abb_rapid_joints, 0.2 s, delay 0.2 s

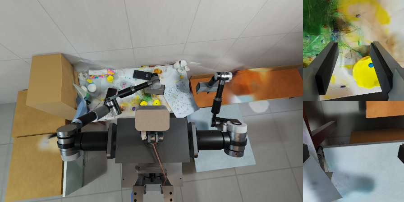R joints 119 -74 -85 -105 15 135 -3, 388 -413 75, -1 -1 -100, 2 -100 1, 82. L joints -123 -107 158 -83 -33 110 -72, 373 -22 49, -12 -1 -99, -12 -99 3, 29. Camera -40 8 1227, 30 -1 -95, -1 -100 0
T_ROB_R: MoveAbsJ [118.8,-74.4,-84.9,-105.2,15.1,135.3,-2.6], vmax, fine, tool0;
T_ROB_R: g_MoveTo 82.0;
T_ROB_L: MoveAbsJ [-122.8,-107.1,158.3,-83.3,-33.0,110.4,-72.0], vmax, fine, tool0;
T_ROB_L: g_MoveTo 28.6;

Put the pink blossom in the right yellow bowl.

T_ROB_L: MoveAbsJ [-127.8,-101.0,155.0,-78.9,-30.9,103.8,-53.5], vmax, fine, tool0;
T_ROB_L: g_MoveTo 28.3;
